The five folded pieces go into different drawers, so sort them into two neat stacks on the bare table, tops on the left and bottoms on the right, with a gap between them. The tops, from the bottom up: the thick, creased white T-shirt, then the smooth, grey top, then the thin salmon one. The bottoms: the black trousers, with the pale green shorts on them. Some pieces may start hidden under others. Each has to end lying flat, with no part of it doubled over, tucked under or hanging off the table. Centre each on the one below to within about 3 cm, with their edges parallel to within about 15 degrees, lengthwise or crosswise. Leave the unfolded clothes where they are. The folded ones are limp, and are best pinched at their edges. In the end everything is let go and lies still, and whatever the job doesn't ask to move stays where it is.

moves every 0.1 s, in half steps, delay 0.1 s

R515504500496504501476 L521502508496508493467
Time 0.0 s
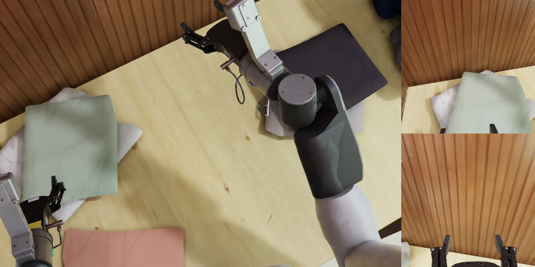C570 R500701384441526576579499561070e573729276 L419736310474558577595500532071e458727188

R527508499491508502476 L542506513492514485467
R539512500491508504485 L554504521491514487480
R544514499491508504500 L564504526493514488500
R542514499493506502500 L560502525495512488500
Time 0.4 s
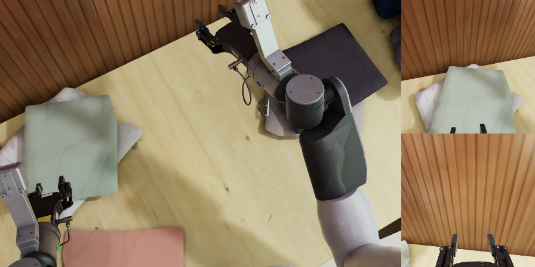C570 R506702384444529578582503557047e573729274 L428737313486565575597493524039e457727192

R540512498493506502500e522502487 L556504522494510492500
R544516498493506502500 L558508522493510494500
R550518499494508500500 L566508524494510492500
R532512498496504501500 L539504515497506495500
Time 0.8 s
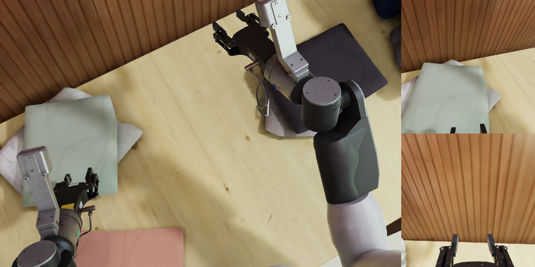C570 R514705383447532579584508553047e576730271 L442739317496568573597486518039e452727197

R529512500496504501500 L539504515497508495500
R540516498493504502500 L557510520496508493500e496500524
R548518499493506502500e526500486 L570510525496510493500
R531512500496504499500e524498494 L543506516499506496500
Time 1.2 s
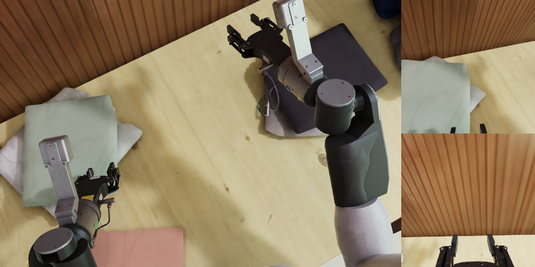C570 R521708383449535579586511551047e578730269 L452740321504570571598482513039e450727201

R531514500496504499500 L543504516500506494500
R540516498493506502500 L557510520498506493500e494498523
R548522499491508502500 L570510525498508491500e490496528
R528514497 L539508515499506498500
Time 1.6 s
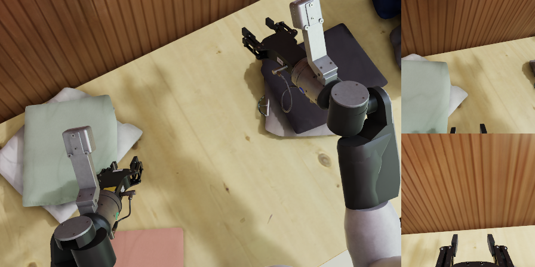C570 R528711383452537579587514547047e581730267 L463742325510571570597477509039e451727205

R528514497496504501500e521498491 L541506515499506496500
R536516497495504503500e526496488 L556508522500506494500e491496525
R551520502494506500500 L570510525500506492500e488494530
R531514500 L539508515
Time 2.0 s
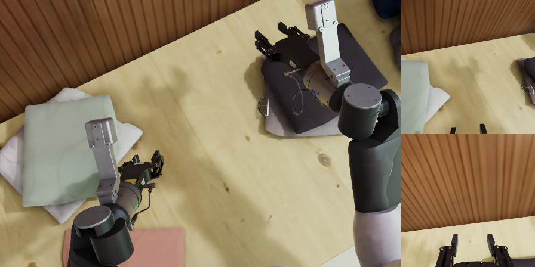C570 R535714383454540579589517543047e584729265 L474744328516570569596473505039e451727209

R531516500496504499500 L542508513501504496500
R538520498494506500500 L557510520502504494500e493494525
R548522499491508502500 L573512522500508494500e494494531
R529514500495504503500e521496493 L539508515
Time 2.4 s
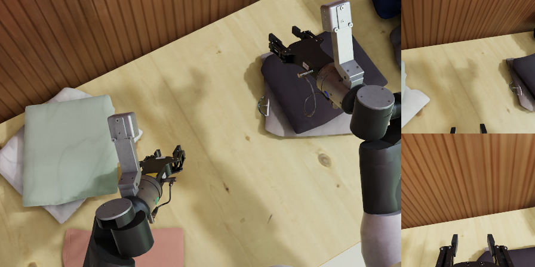C570 R542717383456542579590519539047e586729263 L485746332521569569595469502039e450726214

R529516500496504501500e527494493 L541506515503502497500
R542522499494504498500 L556510522504502495500
R550524499492506500500 L573512522502506492500e513498528
R532516498494504500500 L544506514e499496520
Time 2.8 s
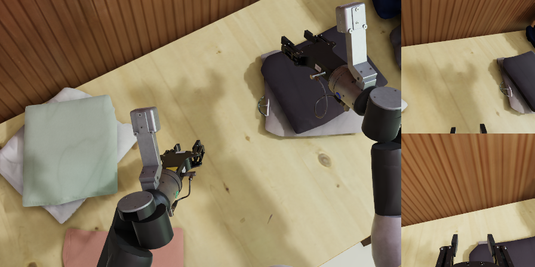C570 R549720383458545579591521536047e590728261 L495747336525568569594466499039e452726218

R529514500496504501500 L541508515502502499500
R538518498493506502500 L556510522505502497500
R548524499491508502500e528492489 L573512522506504493500
R529516500496504501500e531490492 L542508513
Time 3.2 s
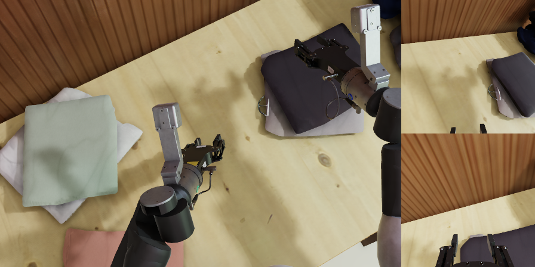C570 R556723382460547579592524532047e591728260 L506749340528565571593463497039e455726222

R533518501496504499500 L542508512503502497500
R540520498494504500500 L556510522505502497500
R546522498493506502500 L571512521505504495500
R532514498496504501500 L544508514e504494522
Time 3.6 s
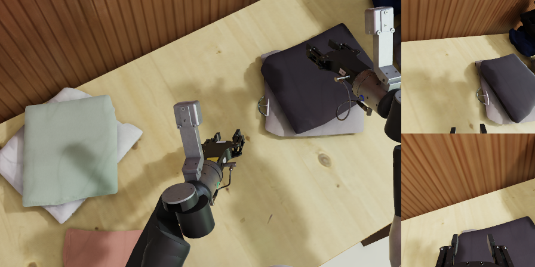C570 R563726382462550578592526528047e596726258 L516751343531562573592461494039e459726225

R525514499496504501500e526490495 L533512509503500497500e497494520
R525516499494504500500e528488495 L529516514504500499500
R531520500494506498500 L535518509504502499500
R525514501496504501500 L530512510
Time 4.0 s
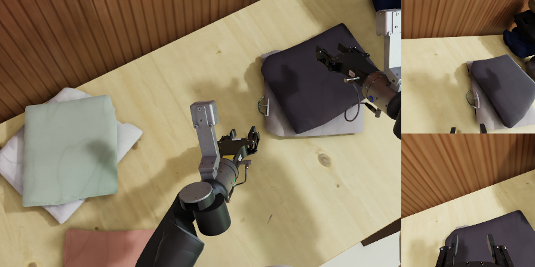C570 R568729382464552577593528524047e600725257 L524753346533559574591459492039e461725229

R519512499 L521510506502502499500
R515510498496502501500e526488495 L515510506e492494512
R513508499e530486496 L509512505e488492513
R513510499 L507512504502500501500
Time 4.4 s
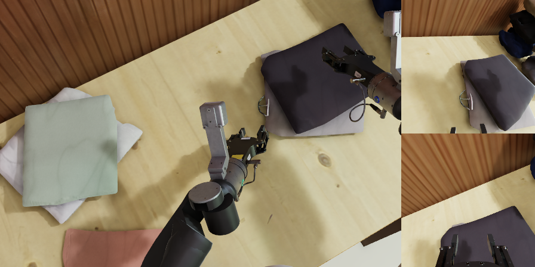C570 R571731382465553577593530522047e602724256 L528755347534557575590458491039e462725231

R509512498 L507512504
R508510500 L510512503
R510508501498502499500 L510510503
R508504500e519488497 L506506502e491494510
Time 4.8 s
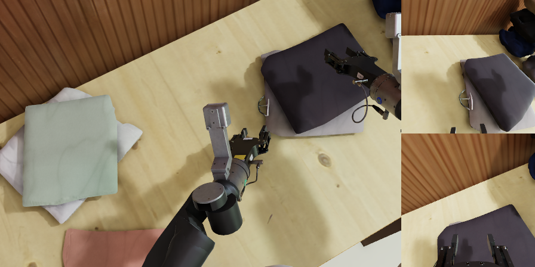C570 R573732382465554576593529522047e605722256 L530758348534556575590458491039e462724232

R504502499e519488497 Le489494509
R502504499 L497500503
hold
hold
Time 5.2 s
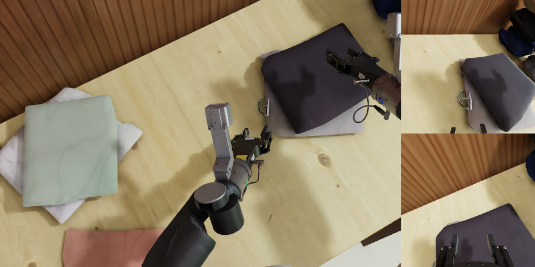C570 R574733382466555577593529521047e607721256 L531758348534556575590458491039e461724233

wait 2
L503504505
L506506508
L508506508
L508504510
L508504510e495490519
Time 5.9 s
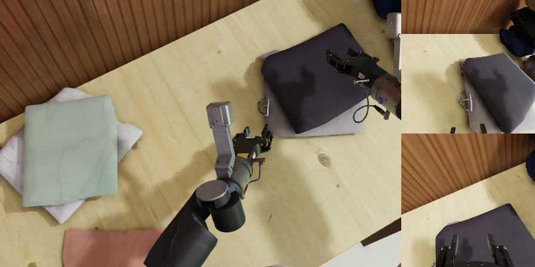C570 R574733382466555577593529521047e607721256 L531759349534556575590458491039e462723234

L509506511e492488521
L507506512
L509506511
L509506511
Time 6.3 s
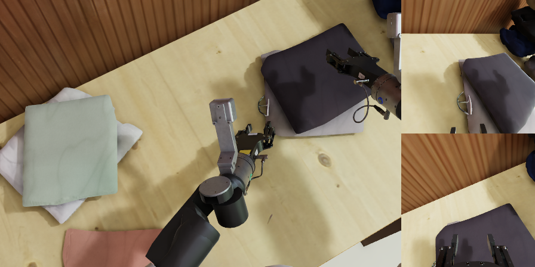C570 R574733382466555577593529521047e607721256 L533761352534556575590458491039e462721238

L509506511
L508506510
L509506511e495488519
L508506510e494486521
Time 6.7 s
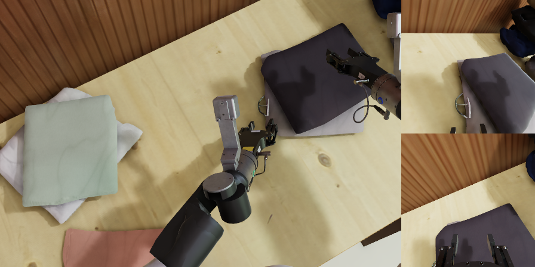C570 R574733382466555577593529521047e607721256 L535762354534556575590458491039e464721240

L505504512
L508506510
L508508508
L506510508
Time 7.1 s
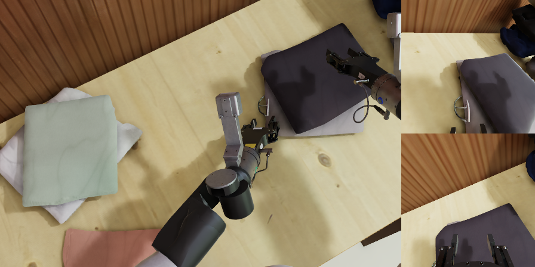C570 R574733382466555577593529521047e607721256 L536763356534556575590458491039e464719243

L504510507
L503512503e495492511
L502514501e491492510
L498512501
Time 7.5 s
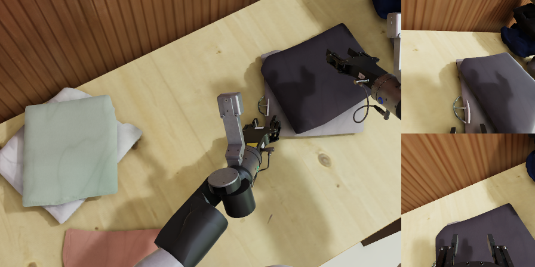C570 R574733382466555577593529521047e607721256 L537766357534556575590457491039e465718245

L498514499
L500514500
L501514498
L500500500
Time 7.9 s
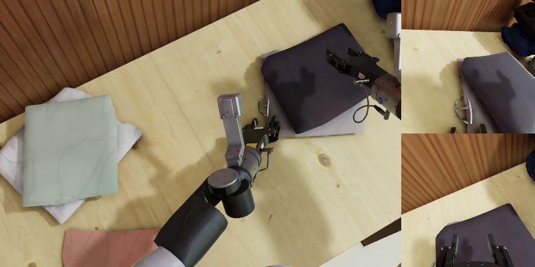C570 R574733382466555576593529521047e607721256 L537767357534556576590458490039e465717246

L500500500500500500500
hold
hold
hold
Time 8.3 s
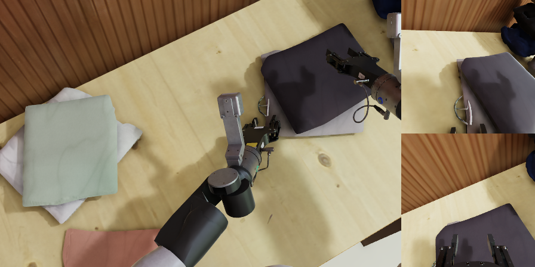C570 R574733382466555576593529521047e607721256 L537767358534555576590458490039e465717246

hold
L501502498500500500461
L501502498500500500461
L498506499499500502475
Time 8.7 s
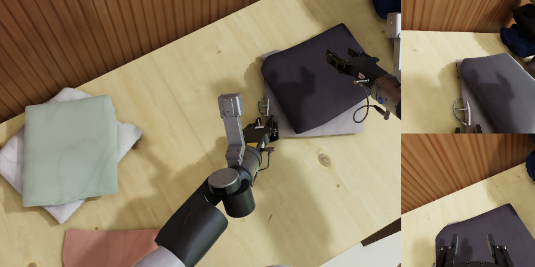C570 R574733382466555576593529521047e607721256 L537766358534555576590457490019e465717246

L499506498498500499487
L499504498498500499488
L499504498500500500489
L498504499499500502489
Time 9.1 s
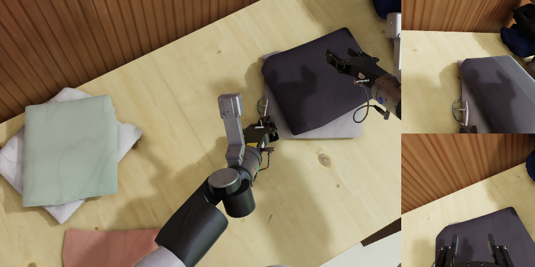C570 R574733382466555576593529521047e607721256 L537767358534555576590457490011e465717246

L498504499
L498504499
L498504499
L498504499
L498504499
L498504499
L498502499
hold
R496502499 L490500499499502502490
R495504496 L484496500499506502490
R487508494502502501500 L465494505501510504490
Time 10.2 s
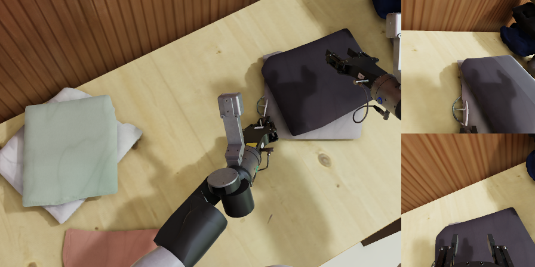C570 R573733382466555576593529521047e606721255 L537767357535556575590458489011e464717246

R482510491502504501500 L450492509502514509490
R473516486500506500500e496502482 L434494513503516511490
R470514488500506500500e496500482 L427492516505518512490
R465518484500504500500 L421492518507516512491
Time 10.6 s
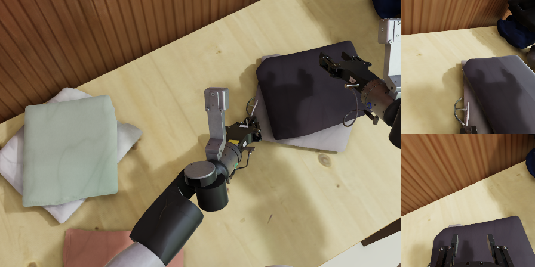C570 R570735381469554578594529517047e605722253 L527767358541557571590463478010e455714246

R467516485 L418492519507516514491
R465518484502504501500 L421492518507516514491
R469516485502506501500 L418492519507514512491
R478510490 L448494515504506507491
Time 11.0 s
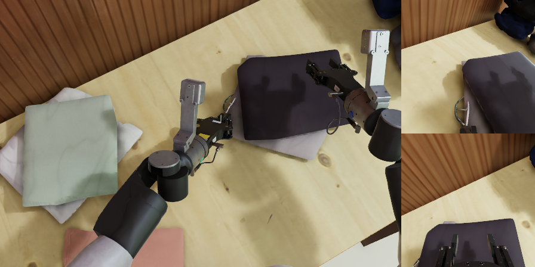C570 R564738378472553580595529514047e601724250 L513766360545559567589471465010e444709247

R480510490499504502500 L449494513506506508491
R476512489500506500500 L442492513508512510491
R464514486502506501500 L421494516507512512491
R466512489502506501500 L418494519507510512491
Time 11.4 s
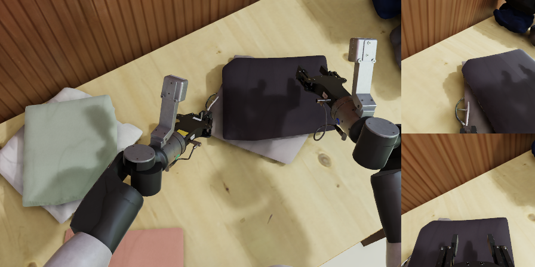C570 R559741376475553581595528511047e597725247 L502767362547559566588478458010e438704248

R466514487501504502500 L422494518507508512491
R472510490 L433492517508508510491
R478510490499504502500 L449494513506506508491
R484508491 L459494512505504505491
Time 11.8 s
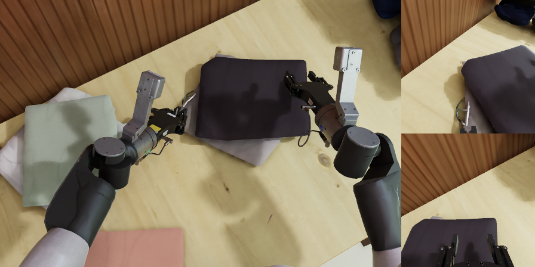C570 R554744374477552582595529508047e594726245 L488766364547560565586486451010e433700248

R483504493e499500498 L466494510505504505491
R488502497502502501500 L469496508505502505491
R491504495 L475496508
R493504496 L479496507503502503491
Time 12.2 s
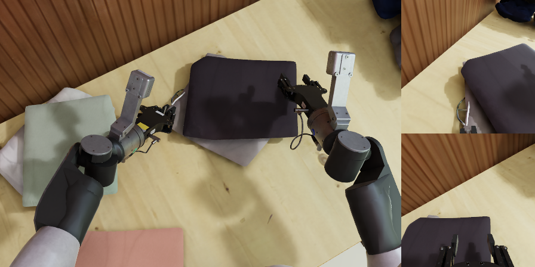C570 R551745373478552583595530506047e592727244 L482766365547560565585489449010e432698248

R495504496 L484496506
R497504497500502500500 L484496506
R497504497 L484496506503502503491
R493504496e508498500 L480498505
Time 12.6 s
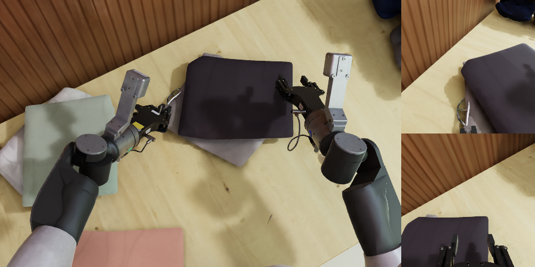C570 R550745372479552583595529506047e592727244 L480766365547560565585491447010e431698248

R495504496500502500500e510498503 L482498505
R497504497 L488498505
L493498504
L495498503
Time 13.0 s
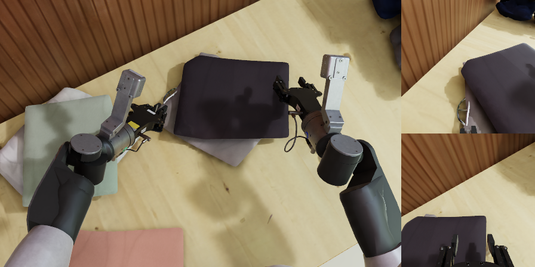C570 R549746372479552583595530505047e593726244 L478766366547560565584491447010e431697249

L497496503
L497498503
hold
hold
hold
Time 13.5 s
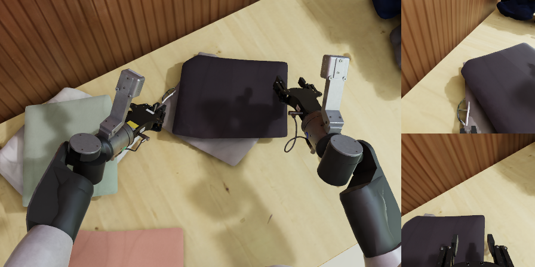C570 R549746372480552583595529505047e593726244 L477766366547560565585492447010e431697249

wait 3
L502498501499500502519
L502498501499500502519
L504498499500502500515
L505500495
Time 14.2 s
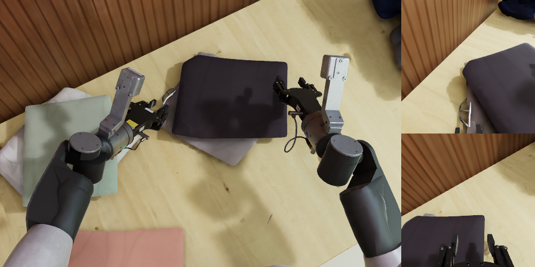C570 R549746372480552583595529505047e593726244 L477766366546560566585493447026e431697249

hold
hold
hold
hold
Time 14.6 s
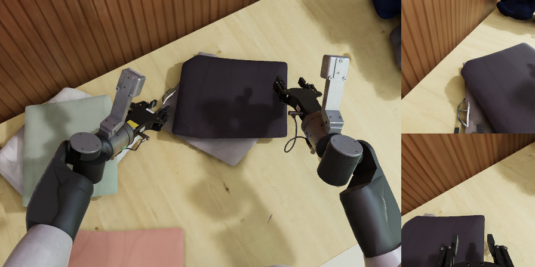C570 R549746372480552583595529505047e593726244 L477766366546560565584493447027e431697249

hold
hold
hold
hold
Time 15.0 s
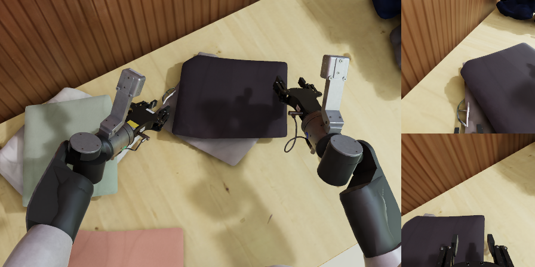C570 R549746372480552583595529505047e593726244 L477766366546560565584493447027e431697249

hold
hold
R502502494501502502500 L500482500492494498518
R501506488 L500464500485488496518
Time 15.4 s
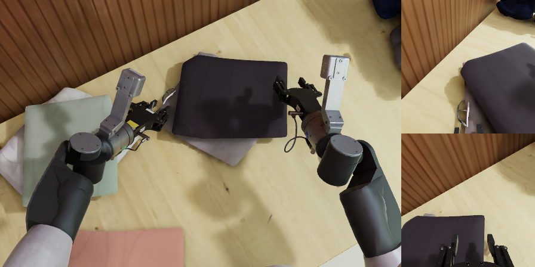C570 R549746372480552583595530505047e593726243 L477766366546561565585492448031e431696249

R498514483501502504500 L508440508483488495511
R499516481502502507500 L517430513485488496500
R501528482500504506500 L531432523486486498500
R500538484500504506500 L538442527484486500500
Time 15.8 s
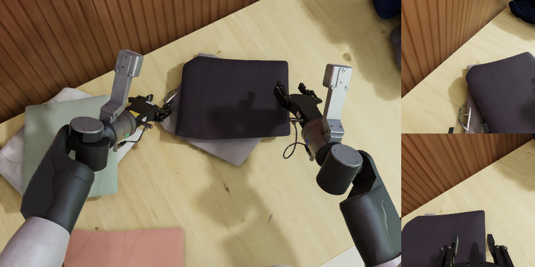C570 R549748369480549585594533503047e593725239 L478757366540569560590483459045e430693251

R499544489500506506500e511492489 L547468532482486504500
R500548492499506504500e512494495 L543494532482484505500
R499530496 L532502519489490503500
R499522498499502502500 L519510515493490504500
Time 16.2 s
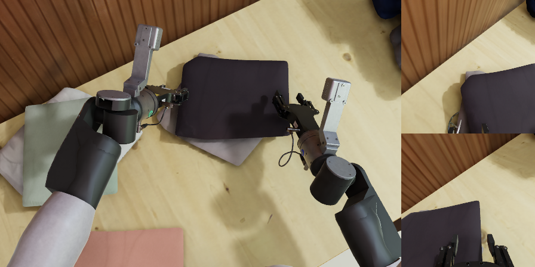C570 R549756367481548585593537500047e594724237 L486753371532578554594481471045e439691259

R498520499501506502500 L509522513488488505500
R497524497501506504500 L516522509488490505500
R496514499e511498507 L511512507493492504500
R498508501e518496511 L507510506496494501500
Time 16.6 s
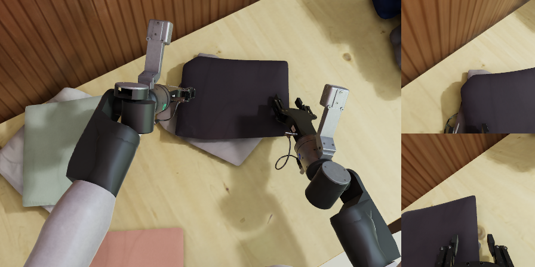C570 R549760367483548586592539496047e593724236 L488758372525583550596484479045e446691263

R499508502 L501512504
R500508500 L499514502
R500510500 L502514501498498501500
R501512498498502499500 L502516501
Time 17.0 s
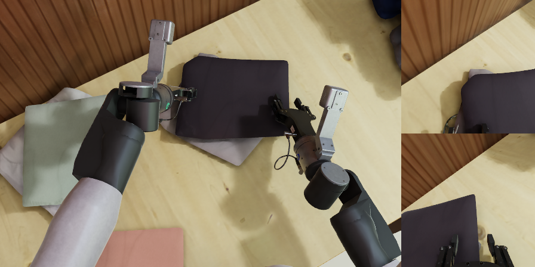C570 R549761367483547587592539497047e595724237 L488760373524584549597484481045e449691264

R501514498 L502516501498498501500
R499510498e507498504 L501514498
R499508498e509498505 L499512496
R499508498 L499510496
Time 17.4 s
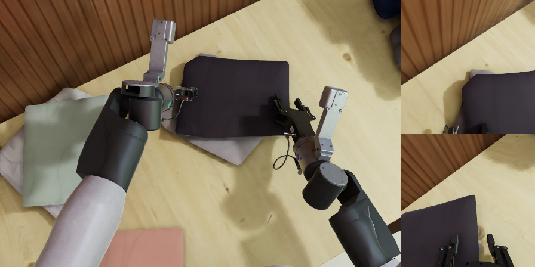C570 R550762368484547587592539496047e595724237 L489761374523584549597484482045e451691265

R499508498 L499510496e499494504
R499508496 L499510496
R497508495 L499510496
R497506497 L500510494
